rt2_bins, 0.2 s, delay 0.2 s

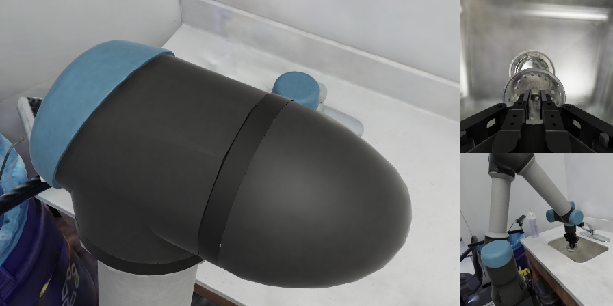R 485 109 13, 0 0 -100, -1 -100 0, 12. Camera 7 14 818, 52 23 -82, 41 -91 1

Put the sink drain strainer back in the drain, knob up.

0 128 128 105 128 128 128 255
